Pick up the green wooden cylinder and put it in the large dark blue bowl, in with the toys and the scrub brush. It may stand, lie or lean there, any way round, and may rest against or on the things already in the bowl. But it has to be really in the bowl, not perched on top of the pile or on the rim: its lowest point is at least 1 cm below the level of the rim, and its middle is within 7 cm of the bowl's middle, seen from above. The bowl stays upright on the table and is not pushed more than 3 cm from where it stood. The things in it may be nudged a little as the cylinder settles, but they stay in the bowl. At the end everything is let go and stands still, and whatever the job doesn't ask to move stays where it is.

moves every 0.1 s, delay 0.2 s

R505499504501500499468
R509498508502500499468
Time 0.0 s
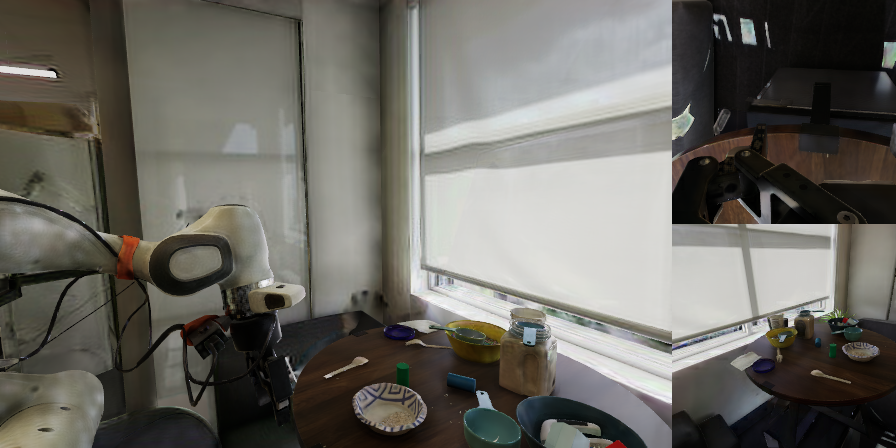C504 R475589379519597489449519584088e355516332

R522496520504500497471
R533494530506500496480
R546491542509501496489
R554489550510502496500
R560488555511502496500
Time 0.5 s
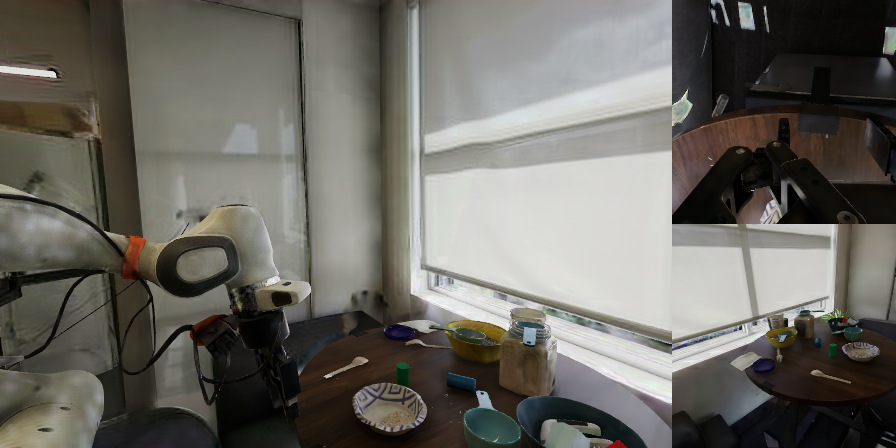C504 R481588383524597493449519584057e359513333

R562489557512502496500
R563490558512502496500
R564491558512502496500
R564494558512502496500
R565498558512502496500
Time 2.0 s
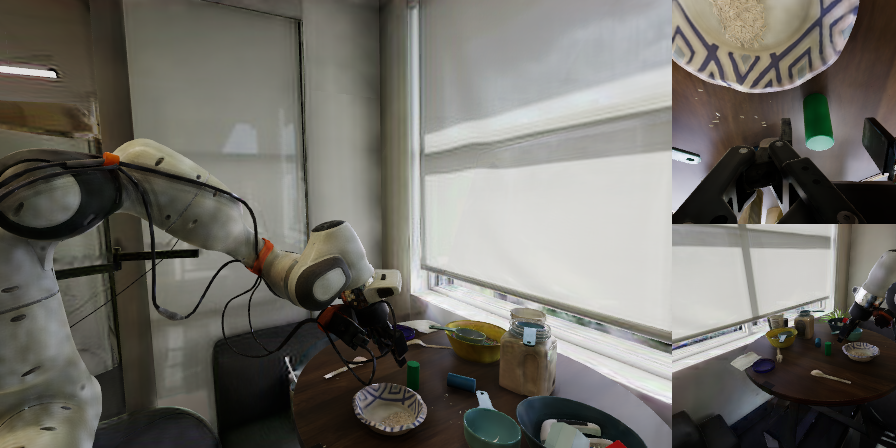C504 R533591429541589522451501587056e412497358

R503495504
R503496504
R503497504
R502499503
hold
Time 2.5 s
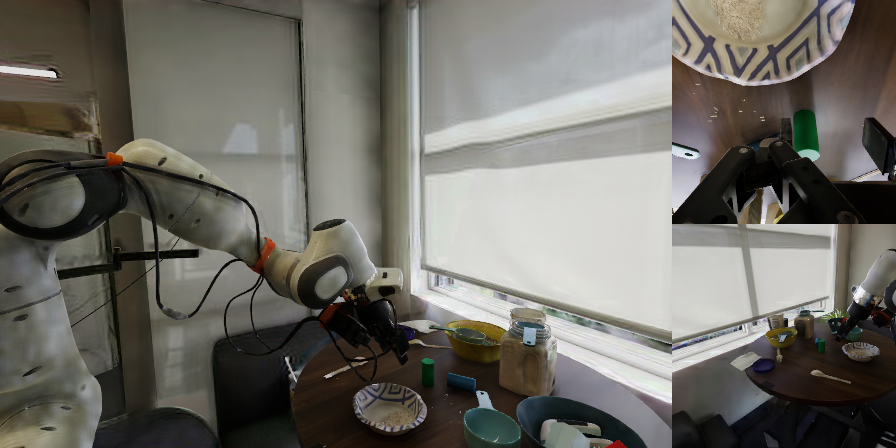C504 R534589431541588523452500588056e413497358

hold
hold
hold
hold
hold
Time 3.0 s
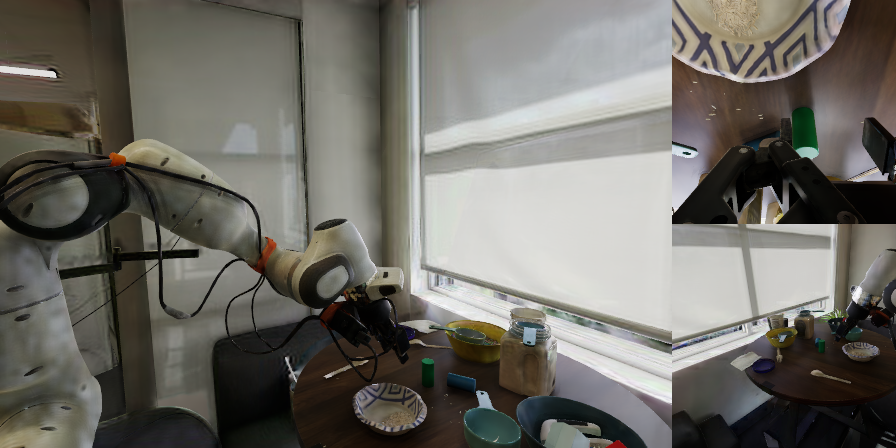C504 R535589431541588523452500588056e414497359

R505500501
R510500503
R523502509
R536504514
R545514518
R550523519
R545532515
R539537512
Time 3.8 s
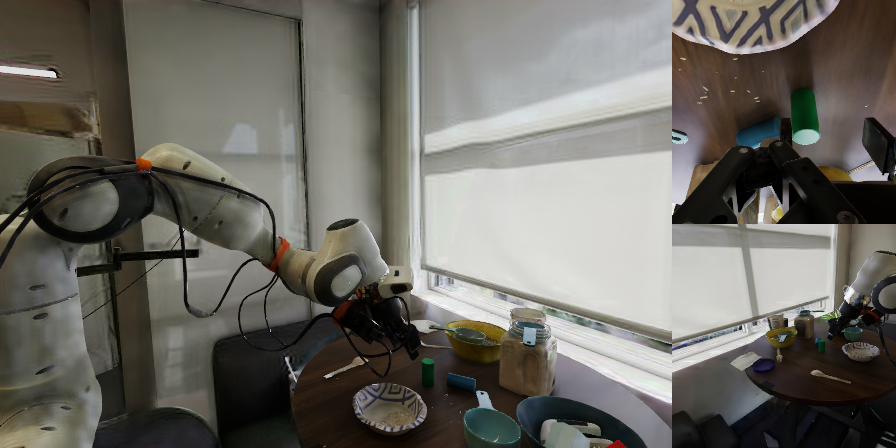C504 R543590436541588524452499588056e421499363

R531534508
R524529506
R518519503
R514511501
R509502498499500498460
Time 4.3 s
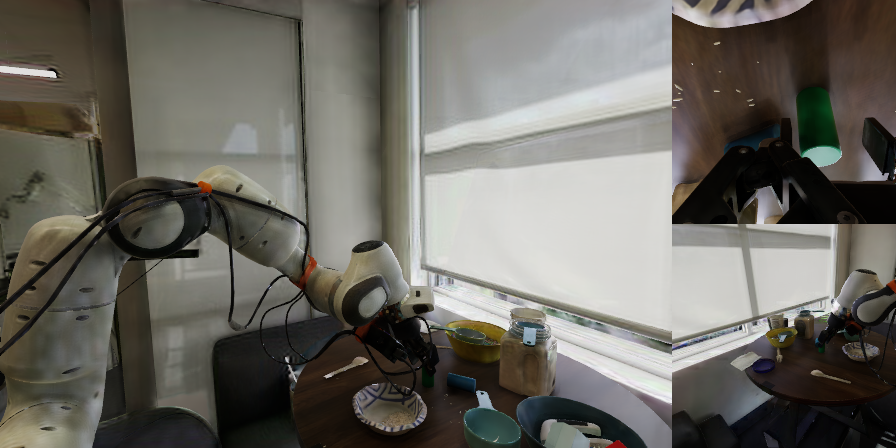C504 R554603441540589523452499588056e435504369

R506497496499500498460
R504496496499500499460
R503496495499500499460
R502498495499500499465
R502498495499500499471
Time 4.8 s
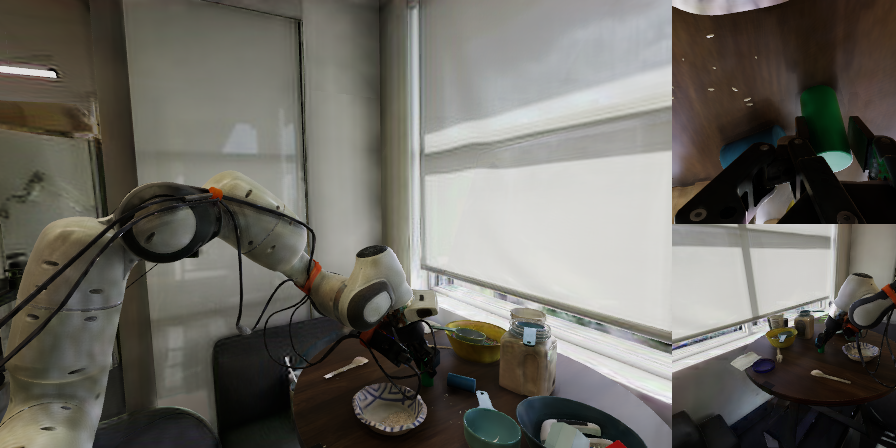C504 R556605442541588523452499588032e437506371

R501499495499500499471
R501498495499500499471
R501498496
R500498497
R499498499
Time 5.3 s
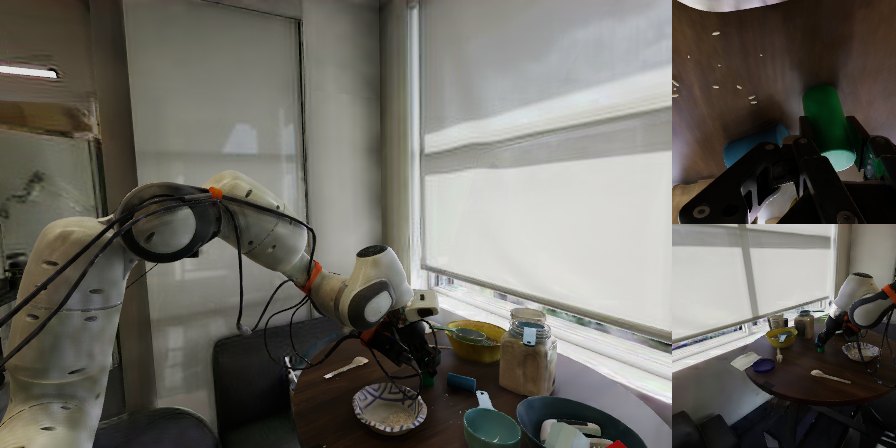C504 R556605441541588523452500588030e437506371

R499498499
R499498500
R499499500
R498499499
R498500499
hold
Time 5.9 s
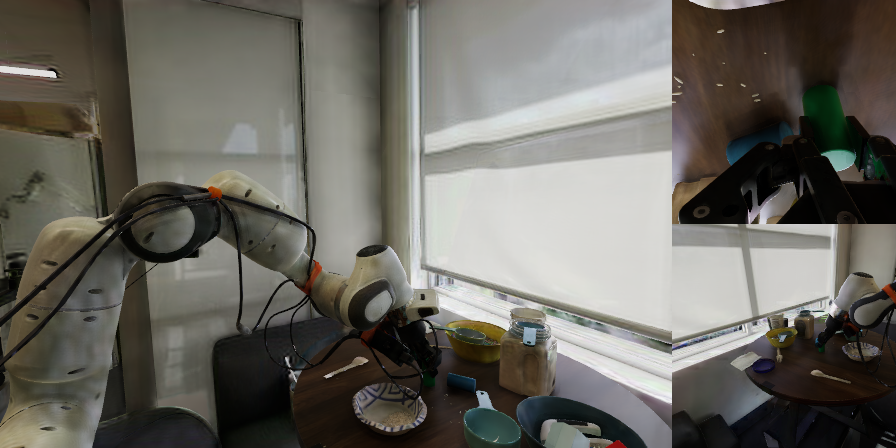C504 R556604441541588522452500588030e437505371

R498501499
R498501499
R498501499
hold
hold
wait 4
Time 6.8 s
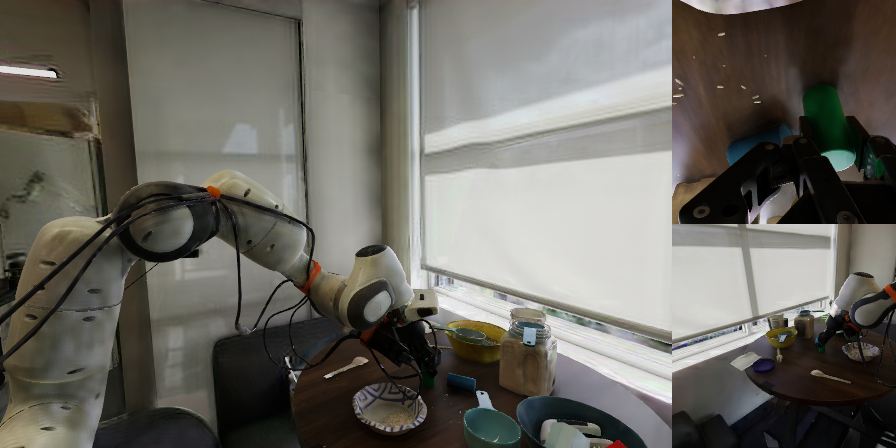C504 R556604441541588522452500588030e436505370

R500494499
R500488498
R499471495
R498456492
R500442484500502502490
R503432479500503502490
R514435469500505503490
R524443463500506503490
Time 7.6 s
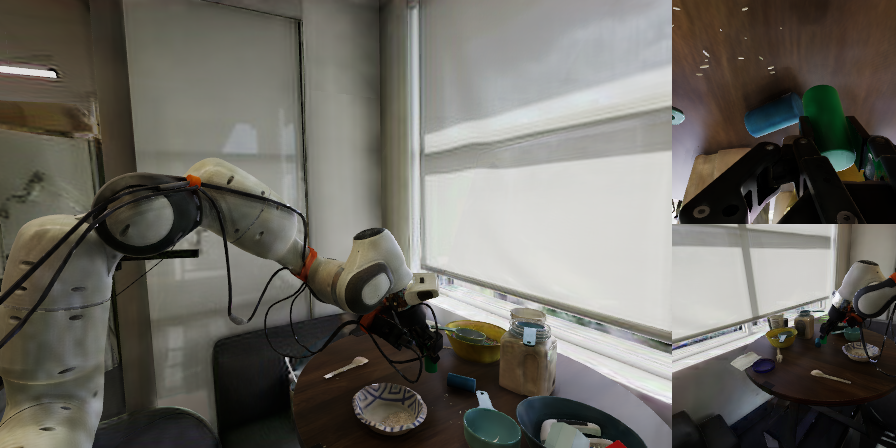C504 R557592437544587522454501589029e432503367

R537463456500506503490
R547479453501505504490
R553494453501504504490
R558501455501504504490
R562506458501504503490
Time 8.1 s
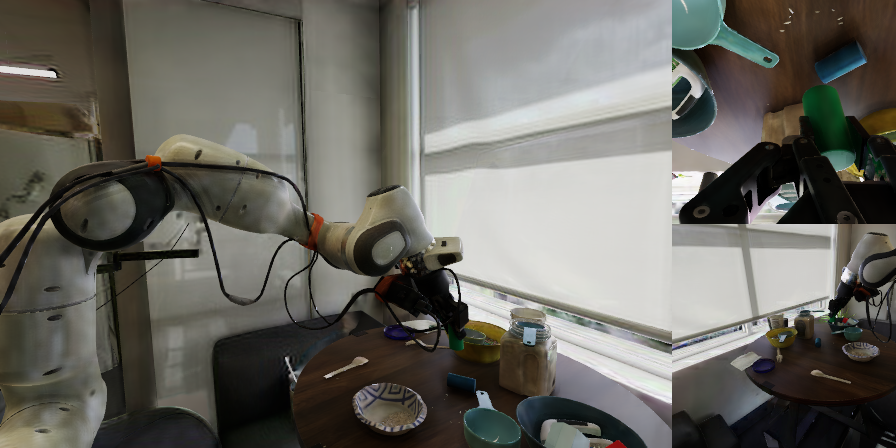C504 R567572418547587516464501593029e429501362

R563508460501504503490
R564512461501503503490
R564515461501503503490
R559519467501502503490
R554522472501501503490
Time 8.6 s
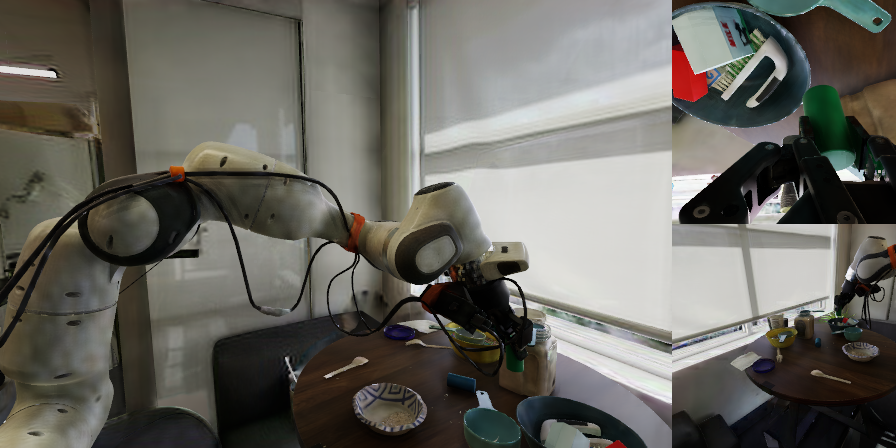C504 R586573396547587511475501597029e440505362

R542521485
R533518494502497502490
R522511503502496502490
R514506508502496502490
R509503510501496502490
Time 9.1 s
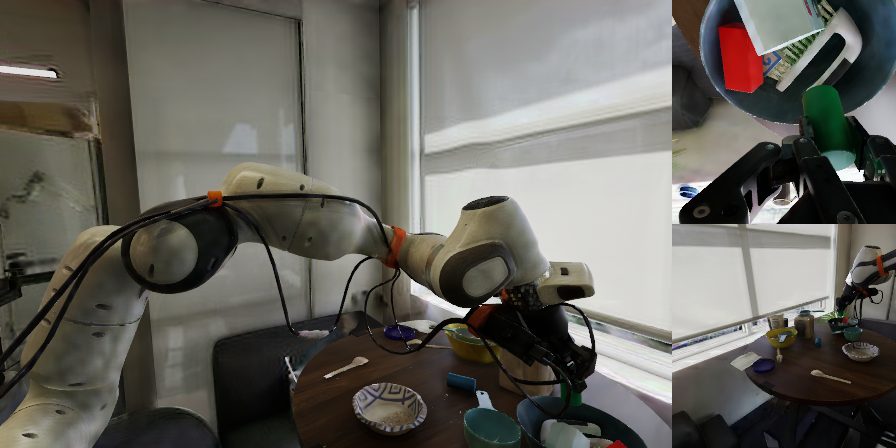C504 R601579383547588508480501598029e452513361

R506502511501496502490
R505503510501496502490
R505504510501496502490
R505504509501496502490
R505502507
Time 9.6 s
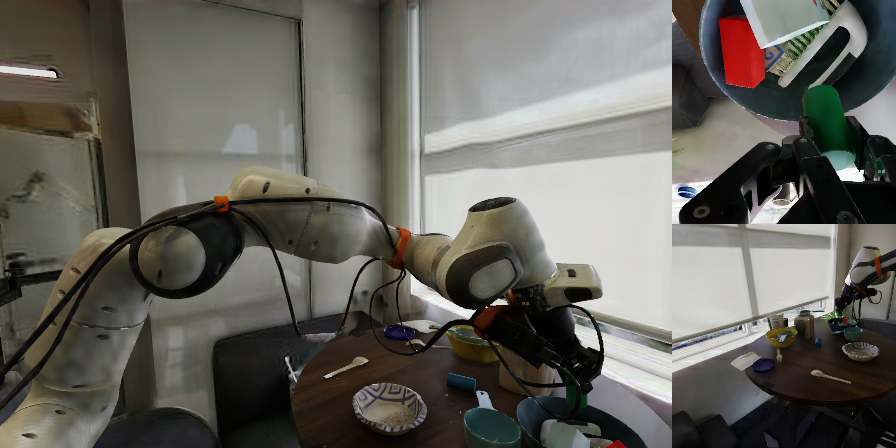C504 R602580384547588509479501598029e454514361

R504501503
R502499501
hold
R499499498
R498499498
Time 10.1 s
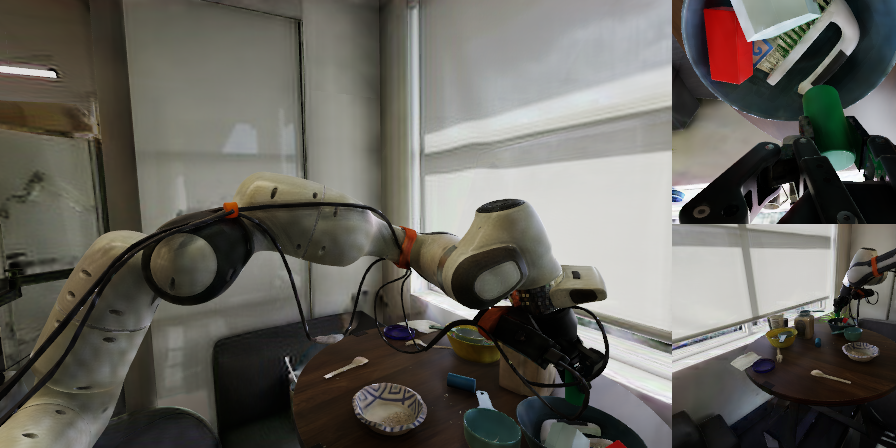C504 R604581386545588511476500597029e457516362

R498500499
R498500499
R498500500
R498500500
R498500500
R498500500
R498500499
R498500499
R498500500
R498500500
R498500500
R498500500
R496505501
R494511502
R494519502
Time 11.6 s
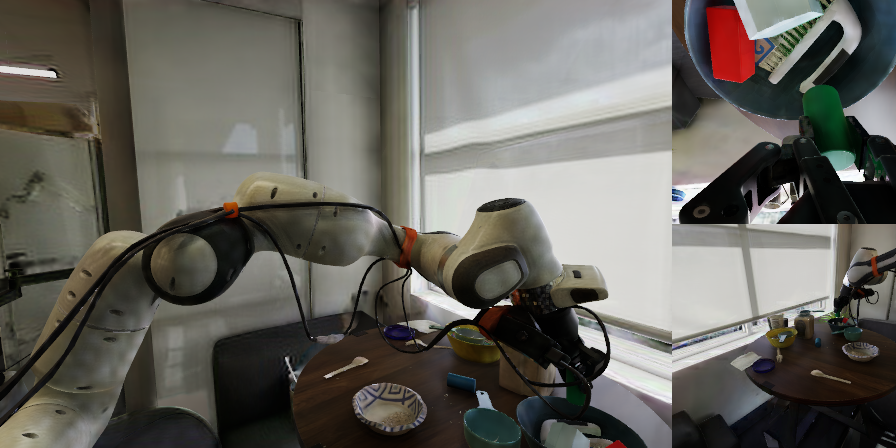C504 R604581386545588511476500597029e457516362

R496524502
R498525502
R500524501
R502520501501501497490
R504516501501501497490
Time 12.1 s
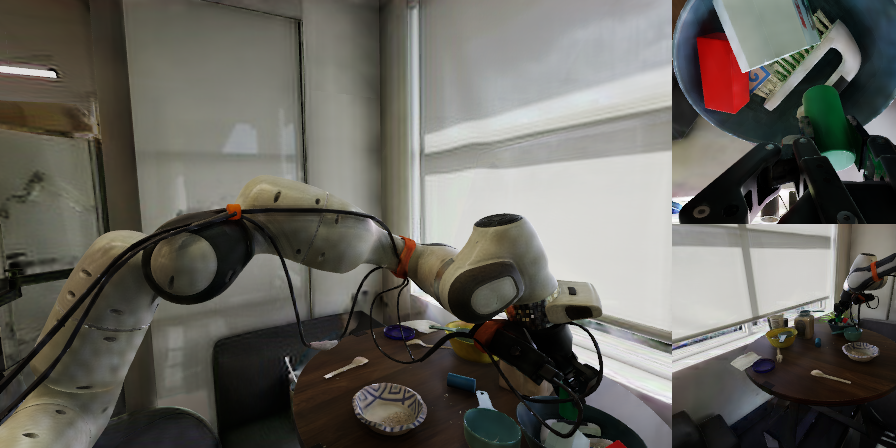C504 R602588386543590511476500597029e456516362

R505512502501500497490
R506508502
R507505502
R507503502
R507502503
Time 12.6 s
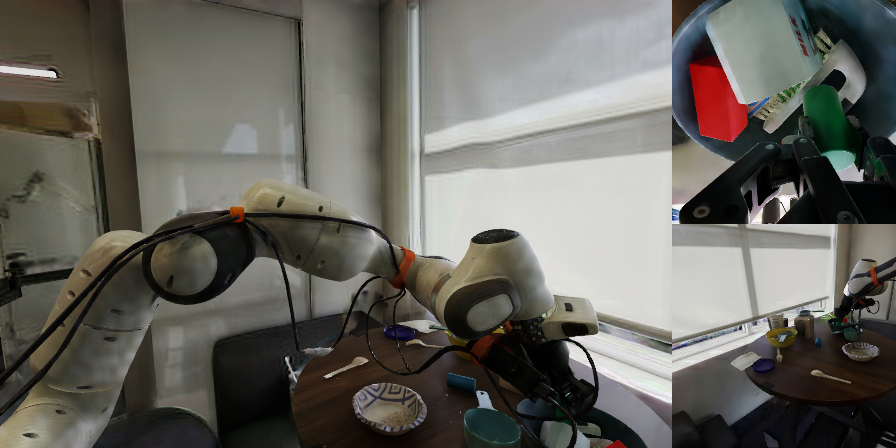C504 R601594386543589511477499597029e456516362

R507501503
R506502502
R505502502
R503501501
R502500501
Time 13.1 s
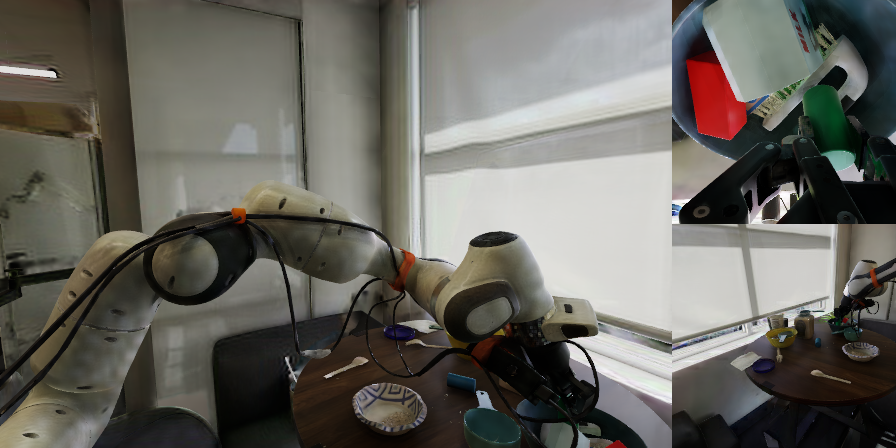C504 R602594386545588511477500597029e457517363

hold
hold
R501499499
R501499499
hold
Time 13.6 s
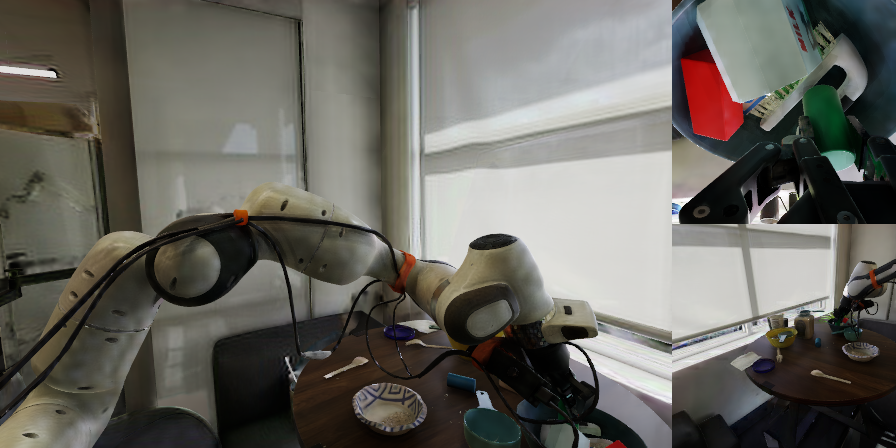C504 R602595387546588511476500597029e457517363

hold
hold
R501498500500500500517
R501498500500501500517
R500498500500501500517
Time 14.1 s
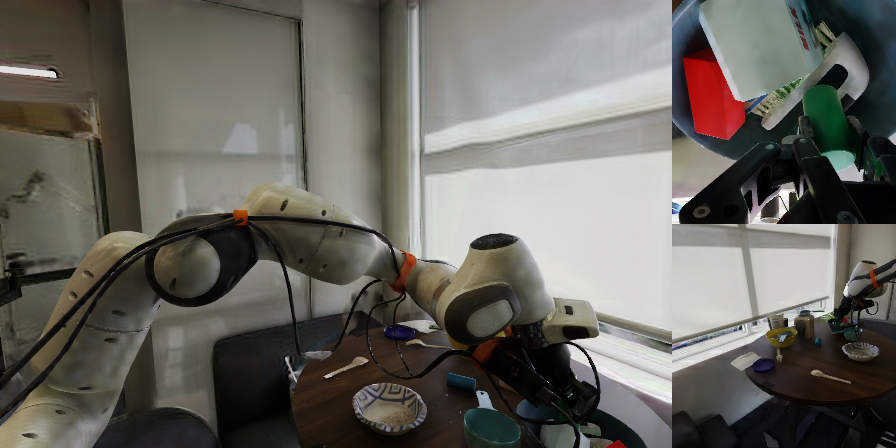C504 R602594387546588512476500597029e457517362

R500498500500501501511
R498496499
R497494499
R494486499
R490478498
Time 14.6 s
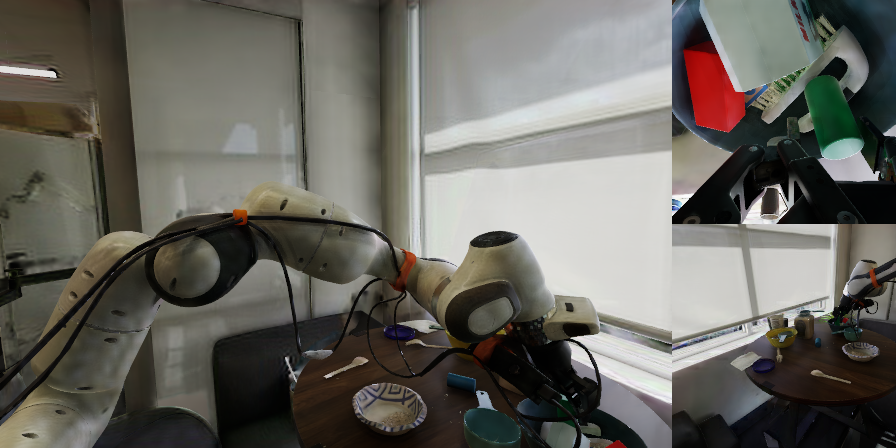C504 R603593387547588512476500597046e457517362

R485466497499501502539
R481456495499501502539
R479454495499501502537
R478456494499501503528
R481468494499501503519
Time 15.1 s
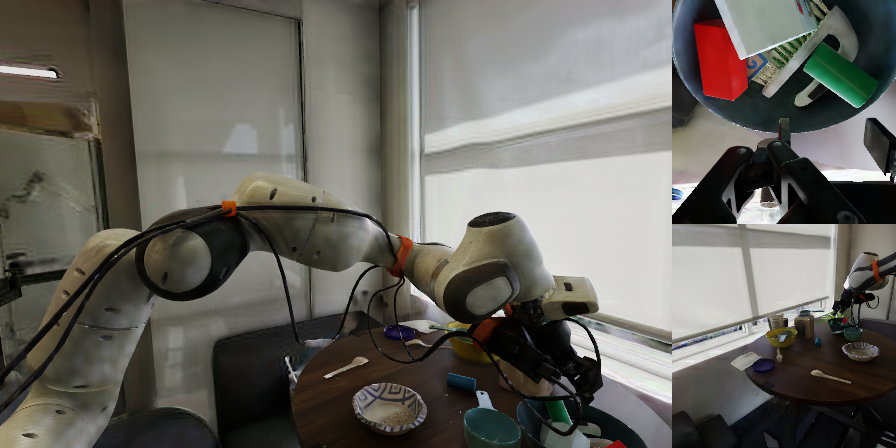C504 R602583387548587512476499597062e454515362

R484478494498501503511
R488491494498501503500
R490498495498501503500
R492502495498502503500
R492502495498502502500
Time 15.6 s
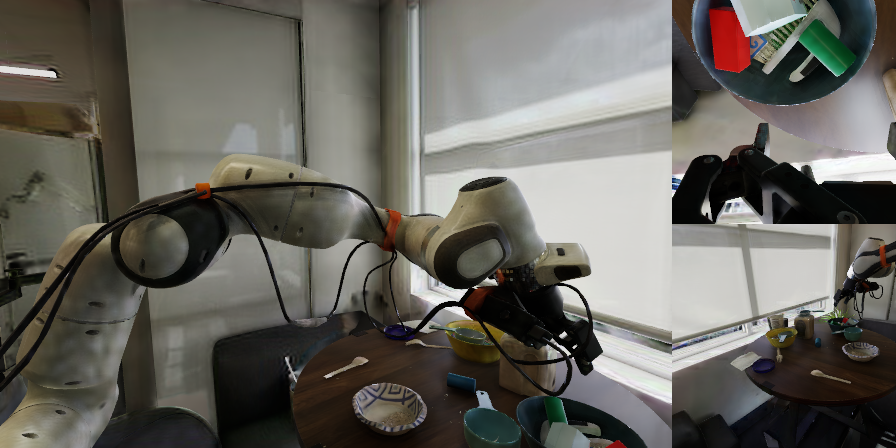C504 R599571387547587513475499597085e450511361

R493502495498502502500
R493502495498502502500
R493501495498502502500
R494500495
R495499497
R496500499
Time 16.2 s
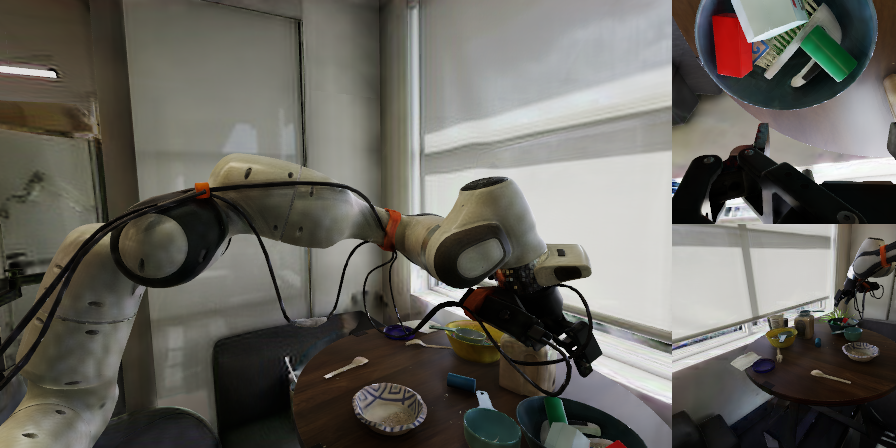C504 R598572386546588512476499597085e449511361

R497501500
R498502500
hold
hold
hold
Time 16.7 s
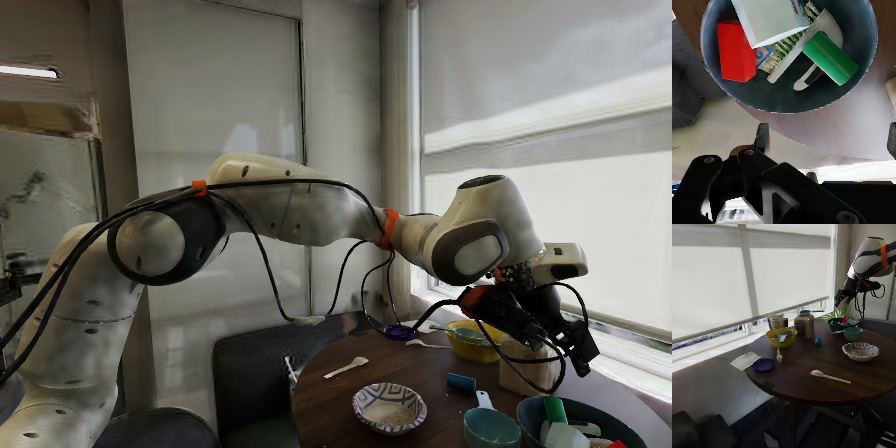C504 R597572385546588511477500597085e449510361

hold
hold
hold
hold
hold
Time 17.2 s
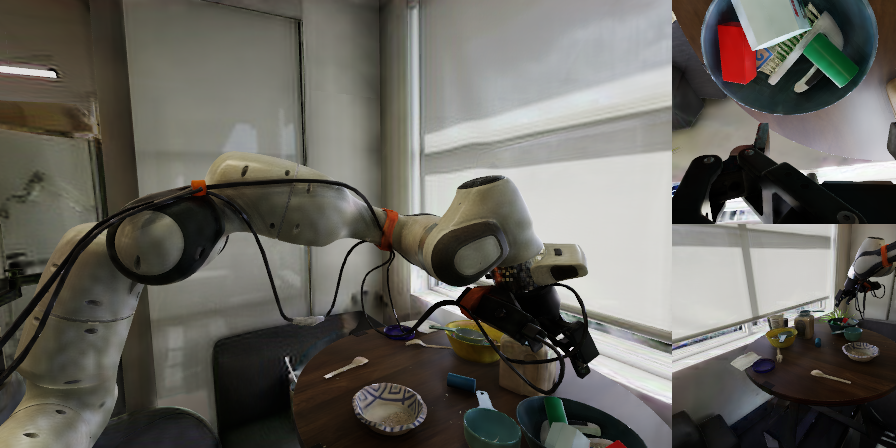C504 R596572385545588511477500597085e448510361

hold
hold
hold
hold
hold
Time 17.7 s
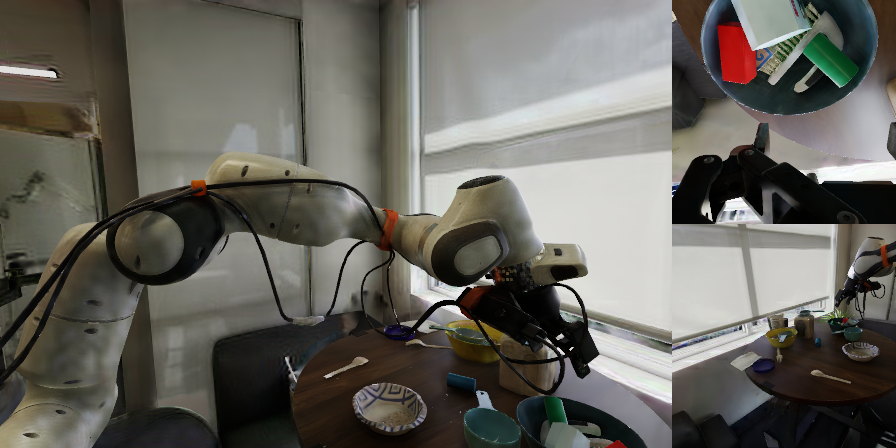C504 R596572385545588511477500597085e448510361

hold
hold
hold
hold
hold
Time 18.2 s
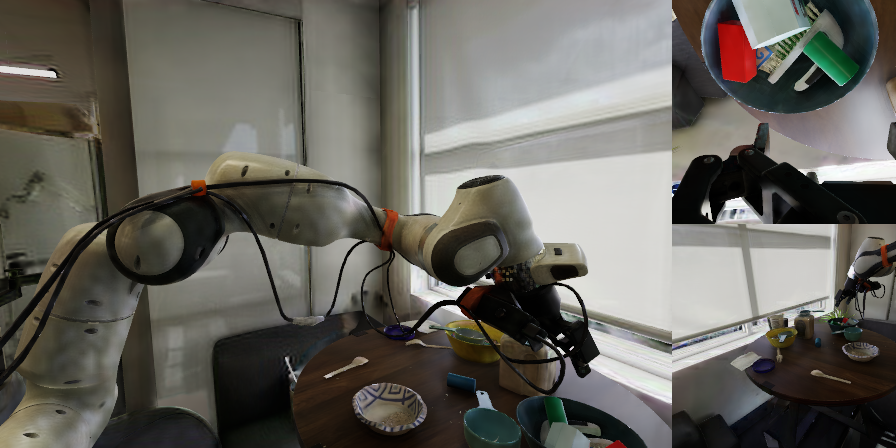C504 R597572385546588511477500597085e448510361

done
